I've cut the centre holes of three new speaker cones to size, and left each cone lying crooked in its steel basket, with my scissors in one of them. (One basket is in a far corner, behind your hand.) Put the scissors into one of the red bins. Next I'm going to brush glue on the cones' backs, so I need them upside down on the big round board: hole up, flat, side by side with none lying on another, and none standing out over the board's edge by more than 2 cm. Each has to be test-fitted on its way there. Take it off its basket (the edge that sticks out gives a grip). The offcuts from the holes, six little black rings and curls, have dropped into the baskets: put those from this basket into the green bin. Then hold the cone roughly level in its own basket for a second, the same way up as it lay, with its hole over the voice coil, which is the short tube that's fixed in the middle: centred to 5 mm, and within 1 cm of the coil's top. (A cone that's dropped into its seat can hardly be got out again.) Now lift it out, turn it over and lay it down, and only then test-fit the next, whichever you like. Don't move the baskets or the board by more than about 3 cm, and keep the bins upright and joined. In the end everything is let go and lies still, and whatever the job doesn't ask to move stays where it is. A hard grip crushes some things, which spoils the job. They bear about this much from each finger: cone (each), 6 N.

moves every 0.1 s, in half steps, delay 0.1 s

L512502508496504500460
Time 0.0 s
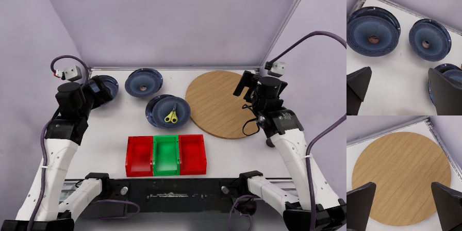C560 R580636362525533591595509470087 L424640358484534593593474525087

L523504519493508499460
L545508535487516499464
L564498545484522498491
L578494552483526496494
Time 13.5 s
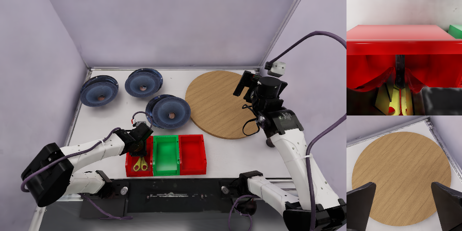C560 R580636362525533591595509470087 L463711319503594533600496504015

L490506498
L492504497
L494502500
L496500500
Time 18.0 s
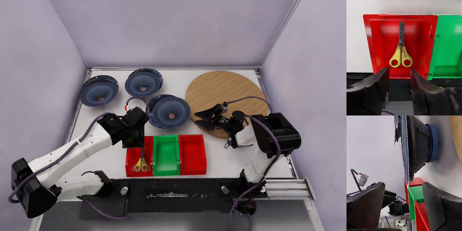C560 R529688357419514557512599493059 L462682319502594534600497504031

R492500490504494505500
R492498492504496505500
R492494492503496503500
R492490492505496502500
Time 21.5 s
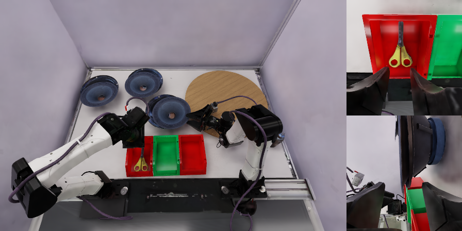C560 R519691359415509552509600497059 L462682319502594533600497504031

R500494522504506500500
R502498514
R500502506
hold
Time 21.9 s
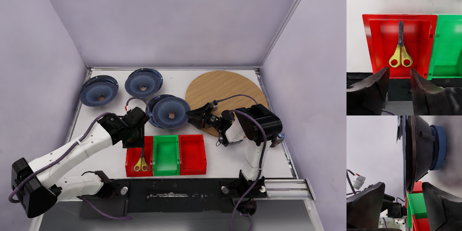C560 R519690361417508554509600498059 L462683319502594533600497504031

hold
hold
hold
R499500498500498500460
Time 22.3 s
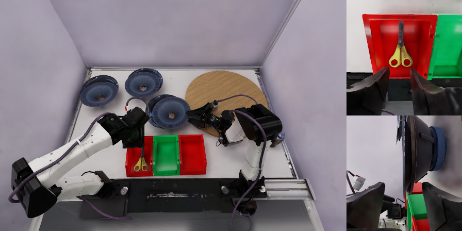C560 R519690362417508555509600498059 L462683319502594533600497504031

R499500498500498500460
R499500498500498500460
R499500498500498500485
R499500498500498500490
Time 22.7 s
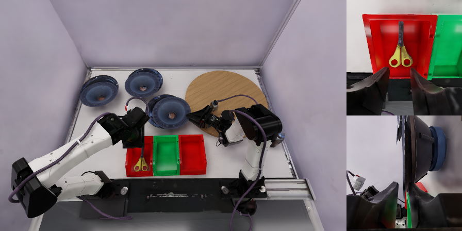C560 R519690362417508555509600498005 L462683319502594533600497504031

hold
hold
hold
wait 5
R500500500500500500512
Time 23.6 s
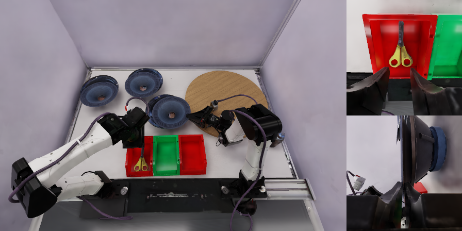C560 R519690362417508555509600499002 L462683319502594533600497504031

R500500500500500500512
R500500500500500500509
hold
hold
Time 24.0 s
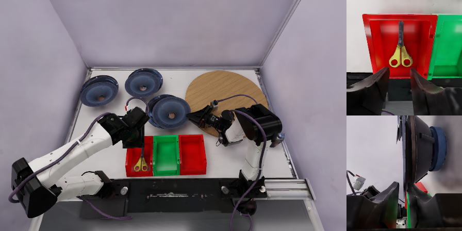C560 R519690362417508555509600499013 L462683319502594533600497504031

hold
R500500500500500500492
R500500500500500500492
hold
hold
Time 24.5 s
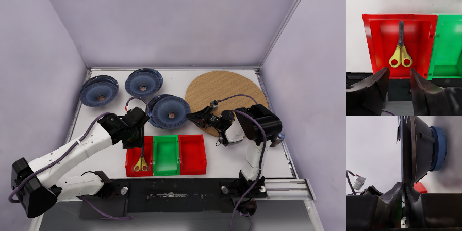C560 R519690362417508555509600499002 L462683319502594533600497504031

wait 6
R500494500
R500486500
R501474502
R501462502
R501442502
R501430502
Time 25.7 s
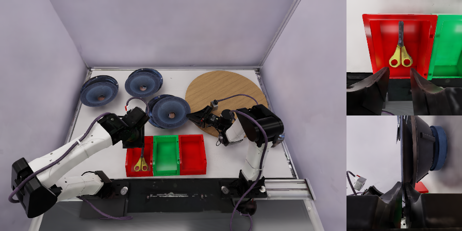C560 R519686362417508555509600499002 L462683319502594533600497504031

R519436509500510500500
R536448519497518499500
R558470530493530499500
R575488540491538499500
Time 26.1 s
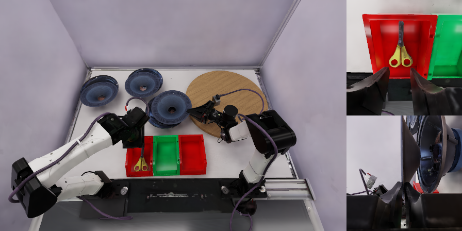C560 R521677363418506557508600502002 L462683319502594533600497504031

R588498544489546500500
R592506539489548500500
R592508533487548501500
R590506529490546502500
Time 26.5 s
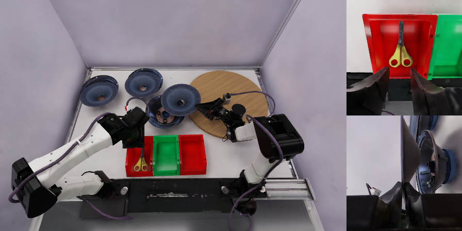C560 R532676370430507572509600499002 L462683319502594533600497504031

R586512525492544501500
R584518519492542501500
R578522515493538503500
R570518512497534503500
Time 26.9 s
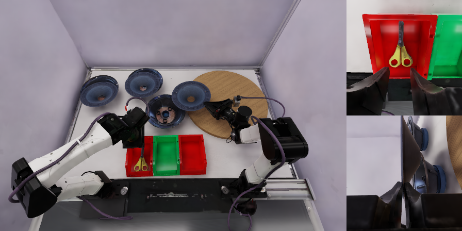C560 R543679373444510582509599494002 L462683319502594533600497504031

R553510508499528503500
R545510505499524503500
R542512502499522503500
R542514502499522503500
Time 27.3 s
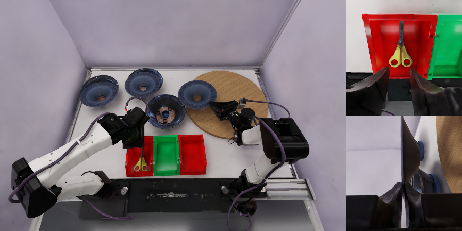C560 R548679375451510587508599494002 L462683319502594533600497504031

R540516503497520503500
R537514500497518503500
R535512501499518503500
R529510497499516503500
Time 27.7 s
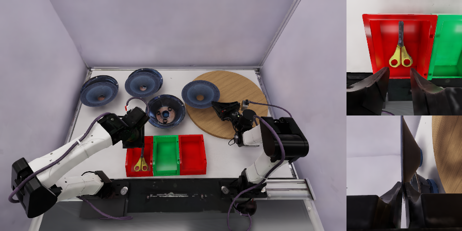C560 R552681375456510589508599493002 L462683319502594533600497504031

R527510497499514503500
R529510497499514503500
R527508497499514503500
R524508496497512503500
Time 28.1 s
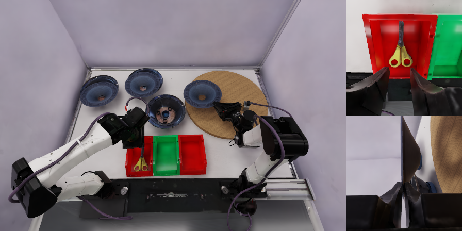C560 R554682376459509591508599493002 L462683319502594533600497504031

R517506495497510503500
R516506496497510503500
R515506494497510503500
R515506494499508503500
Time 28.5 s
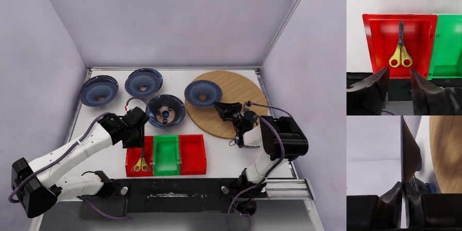C560 R554682376460510591507599492002 L462683319502594533600497504031

R513504495499508503500
R511498500
R505498502
hold
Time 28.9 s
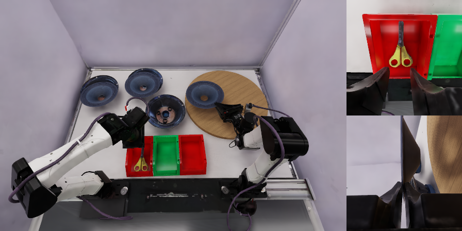C560 R556682375463510592506599492002 L462683319502594533600497504031

hold
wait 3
L510498513503502501500
L518496527504502500500
L535494553509504501500
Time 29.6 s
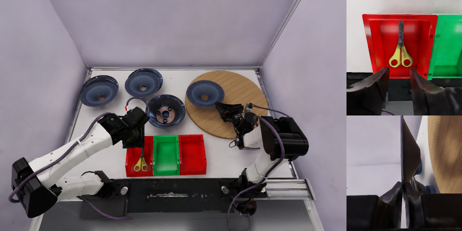C560 R556682375464509593506600492002 L462684319500595532600498504031

L551486574516506498500
L549476575520506496500
L552474582524508494514
L552474587524508496514
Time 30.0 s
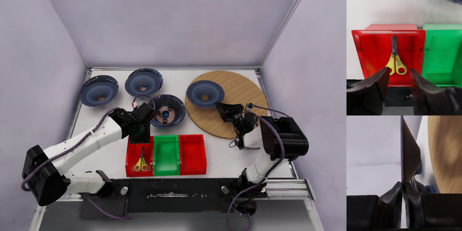C560 R556682375464509593506600492002 L468685326501594534600498502035

L551476585523508497511
L556478592523508499500
L556480593525508498500
L546478578523506497500
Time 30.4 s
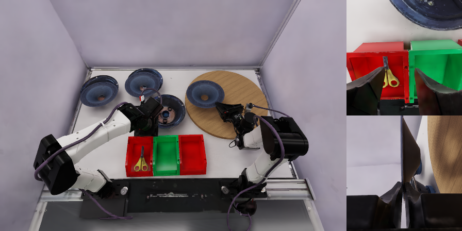C560 R556682375464510593506600492002 L475685336502592540600498499045

L547480580523506497500
L547480580523506497500
L550480589525506498500
L549484586525506498500
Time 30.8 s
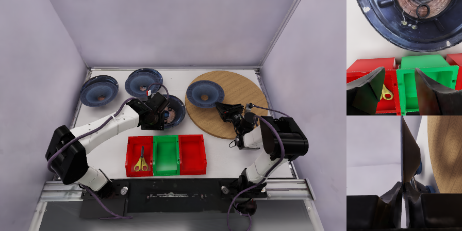C560 R556682375464510593506600492002 L482687346503589545600498496045

L535482568521504498500
L531478559520504496500
L528474556518502497500
L527476554518502497500
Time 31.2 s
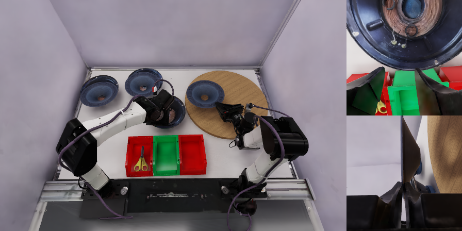C560 R556682375464510593506600492002 L485688352504587549600498494045

L522476547514502498500
L519478540514502498500
L518476538514502498500
L519476540514502498500
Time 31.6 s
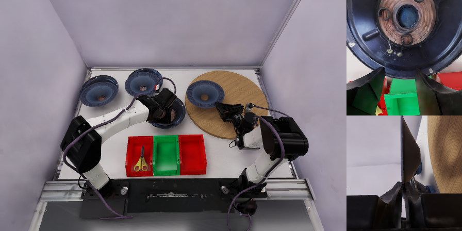C560 R556682375464510593506600492002 L487689354504586550600499493045

L519478540514502498500
L519478540514502496500
L519478540514500496500
L517476536514500496500
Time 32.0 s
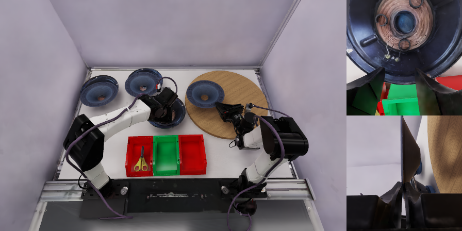C560 R556682375464510593506600492002 L488689356505586551600499493045

L516474532512500497500
L513474527512500497500
L510472524512500497500
L510474524510500498500
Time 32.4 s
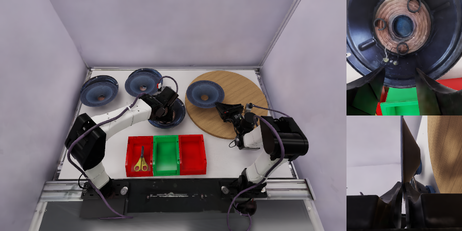C560 R556682375464510593506600492002 L489689358505585552600499493045

L509474522510500498500
L508476520510500498500
L505486513506500500500
L500496506
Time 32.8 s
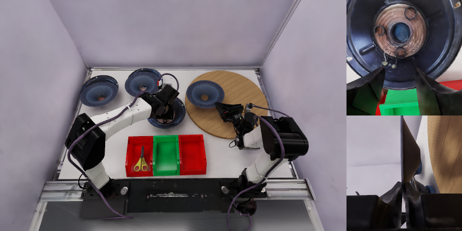C560 R556682375464510593506600492002 L490686360505583556600498493045

L501498502
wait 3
L501516502
L502530506
L501544508
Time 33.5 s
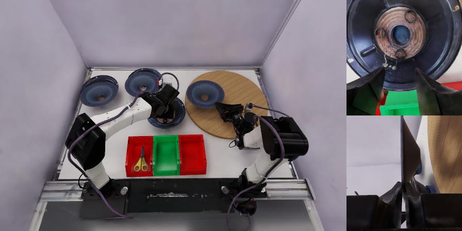C560 R556682375464510593506600492002 L491687362506582557600498493045

L498556505
L492562501
L490564498
L492558497
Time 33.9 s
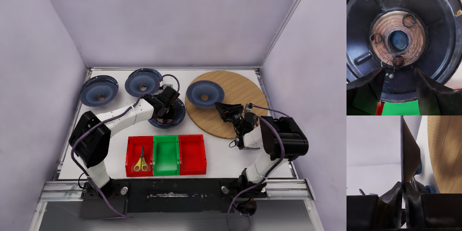C560 R556682375464510593506600492002 L491693363506582557600498493045

L494552496
L495542493
L495538493
L492536492
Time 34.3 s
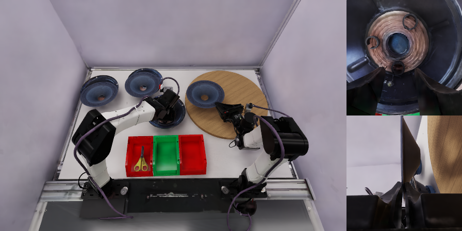C560 R556682375464510593506600492002 L491697364506581558600498493045

L491536489
L488538488494502502500
L488538488494502502500
L488536488494500502500
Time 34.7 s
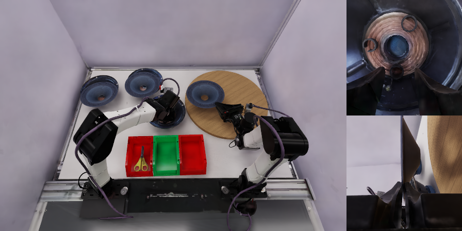C560 R556682375464510593506600492002 L491699365506581558600498493045

L489536485494500502500
L489530485494500502500
L489526483494500502500
L489524485494500502500
